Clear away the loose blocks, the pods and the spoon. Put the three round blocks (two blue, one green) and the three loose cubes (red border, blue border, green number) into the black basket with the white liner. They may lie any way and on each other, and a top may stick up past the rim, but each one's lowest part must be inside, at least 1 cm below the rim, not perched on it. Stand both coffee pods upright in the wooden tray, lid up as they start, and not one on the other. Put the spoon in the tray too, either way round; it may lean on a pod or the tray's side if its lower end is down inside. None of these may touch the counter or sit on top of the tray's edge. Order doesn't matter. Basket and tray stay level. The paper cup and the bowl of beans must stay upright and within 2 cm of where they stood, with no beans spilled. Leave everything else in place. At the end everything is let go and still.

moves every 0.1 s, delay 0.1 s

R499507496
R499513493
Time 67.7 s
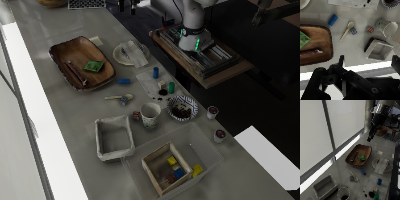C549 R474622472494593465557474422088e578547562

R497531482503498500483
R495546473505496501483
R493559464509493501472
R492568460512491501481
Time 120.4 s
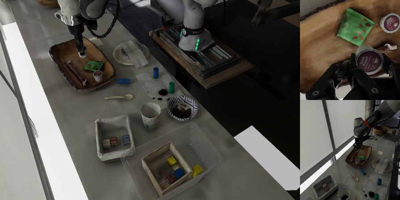C549 R410682492498600504522505403051e514561520

R463542546495498499490
R471545531495498500490
R478546518494498500490
R486541505494498500490
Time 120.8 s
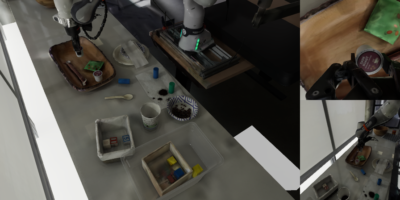C549 R399697511500600504523504403051e502571522

R491536497494499500490
R494524493495499500490
R495515492495499500490
R496507493494499500490
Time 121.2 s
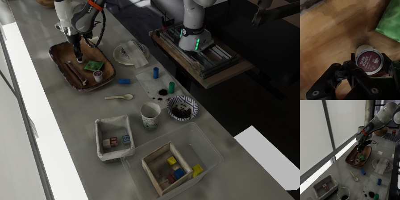C549 R397709513500600504523504403051e497578521

R497503494494500500490
R499503498495499499490
R502504501497499499490
R502504500497499499490
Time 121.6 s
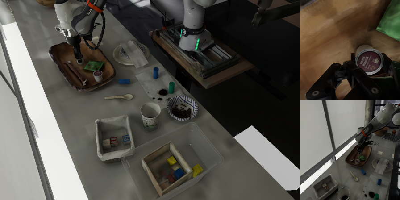C549 R396711513500600504523504403051e496580521

R502504500497499499490
R502504500497499499490
R502504500497499499490
R502504500497499499490
R502504500497500499490
R502504500497500499490
R502504500497500499490
R502504500
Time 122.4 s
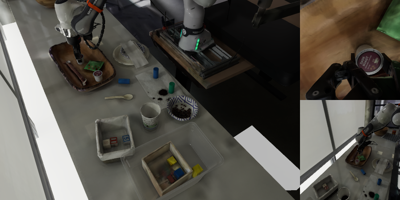C549 R396711513500600503524503403051e495580521

R502504500
R503504500
R503504500
R501502499498500499521
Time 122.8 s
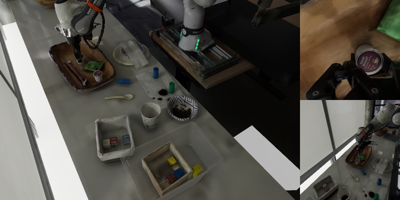C549 R396711513500600503524503403051e495580521

R500500499498500499521
R500499499498500499521
R499497498498500499515
R499488496498500500506
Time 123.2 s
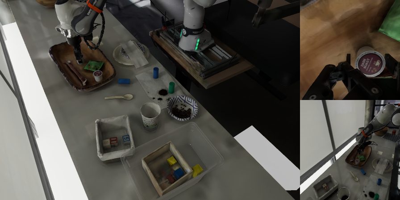C549 R396712513501600503524503403066e495580521

R500480495
R510463490498501500500
R522448485498502499500
R544444475498504499495
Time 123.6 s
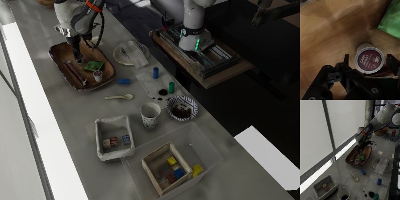C549 R395709512500600503524503403072e496579521

R565446468499507498495
R582459464499510498490
R591471463500511498493
R592481464500512499491
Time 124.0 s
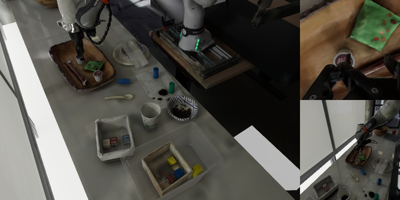C549 R407698501501600501519501402063e506568520

R590488465500513500500
R588493466500514501500
R586496467500514501500
R584499467500512501500
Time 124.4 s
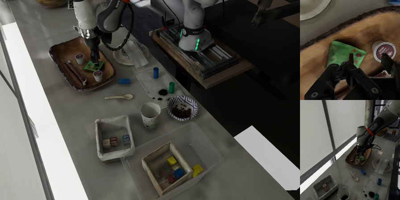C549 R428697489502600501508501400057e517560518

R582501468499511501500
R572501472499509501500
R564501476499508501500
R548499484499505501500
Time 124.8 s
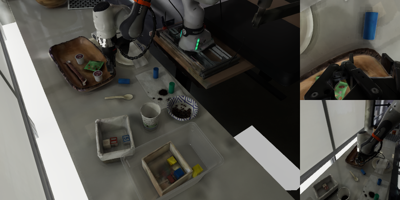C549 R451701475502600502497502400057e526556516

R536496491499504500500
R523493498
R515491502
R511490503
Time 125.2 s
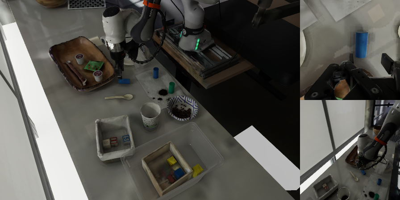C549 R460703471502600502494502400057e529555515

R510490503
R509491502
R507493501
R504496500
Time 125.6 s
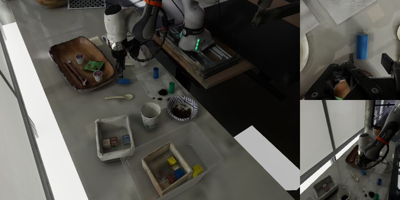C549 R462701472502600501493502400057e530554517

hold
hold
R498503500
R498503500
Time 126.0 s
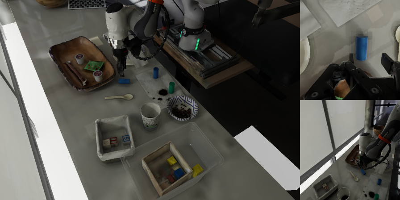C549 R463700472502600501493501400057e532553519

R498503500
R498503500
R498503500
R498503500
R498502500
R498502499
R497501499
R497500499
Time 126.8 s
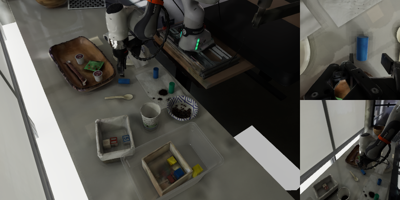C549 R463701472502600501493501400057e531553518

R498499499
R498499498
hold
hold
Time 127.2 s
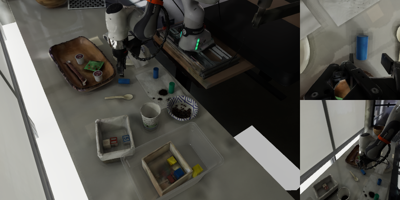C549 R462701472501600501493501400057e531553518

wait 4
R501507501
R501515501
R500529501
R498541500499499501500
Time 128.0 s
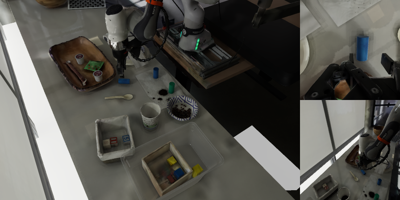C549 R463703472502600502493502400057e530554517

R498544499
R497543498
R497532498
R496522497
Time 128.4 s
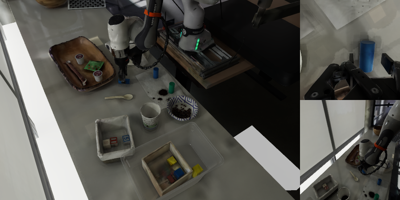C549 R463713473501600502493502400057e525559511

R496512497
R496506497
R497503497
R497501498
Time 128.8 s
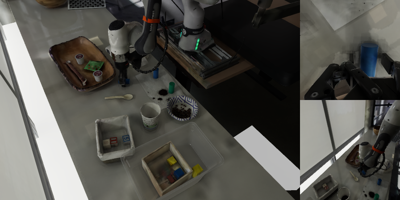C549 R463719472502600502493502400057e522562508

R498501498498500500460
R498501499499500500460
R498501499499500501460
R499501499499500501460
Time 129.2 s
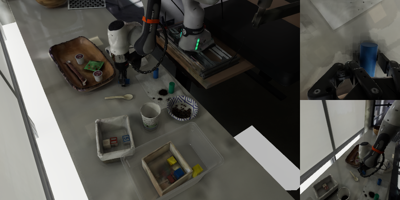C549 R462719472502600502493502400040e521563508

R499501500499500500464
R500501501499500500471
R500501501500500500471
R500501501500500501471
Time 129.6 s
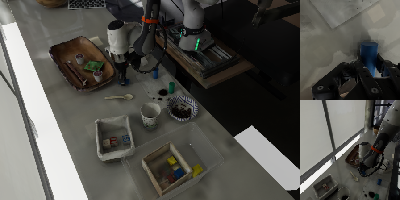C549 R462719472502600501493501400029e521563508

hold
hold
R502501501
R502501501
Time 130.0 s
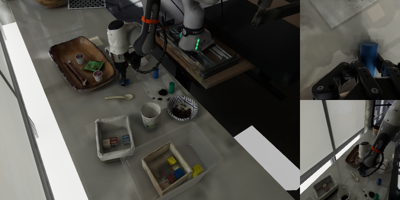C549 R462719472501600501493501400029e521563508

R502492500
R502484498
R502466483501499500490
R502449469
R502438448500497500490
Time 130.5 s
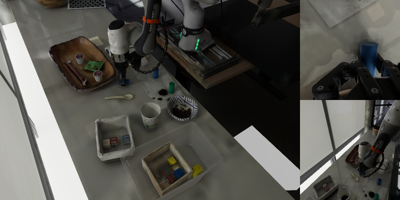C549 R462717469500600501495501400029e523562507

R501435435500496501490
R501440429501495502490
R499447427502495502490
R497454427503494503490
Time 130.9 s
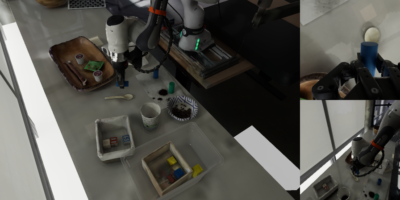C549 R463701448499600498501498400029e530558508

R495458426503494503490
R493463424504493504490
R492467422504493504490
R491473418504493504490
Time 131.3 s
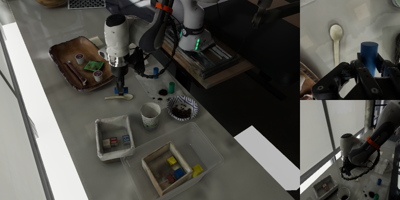C549 R465690428496600497508497400029e533559504

R490477416504493505490
R488490415504493505490
R487501414504494505490
R485519422504495505490
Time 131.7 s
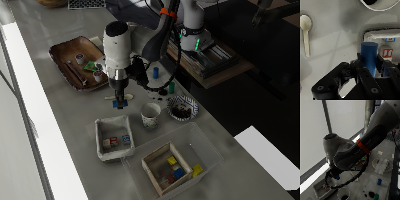C549 R466683400493600497520498402029e532569493

R482533430504497505490
R478542447503499505490
R475545461502500505490
R476538476501501504490
